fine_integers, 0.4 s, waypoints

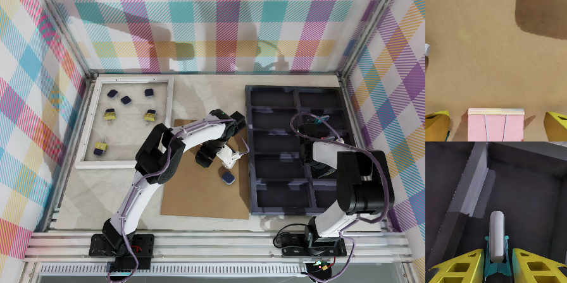R 275 -401 38, 17 -62 -76, -96 -27 0, 21. L 334 32 18, 13 25 -96, -85 52 2, 76. Camera -167 10 960, 51 0 -86, 0 -100 -1
27531,-40075,3825,20789,-15810,7662,2114,33386,3184,1772,-14067,25296,2335,7559

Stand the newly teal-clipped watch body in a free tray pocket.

27478,-39983,3447,20852,-15886,7612,5608,33379,3191,1765,-13954,25353,2332,4869
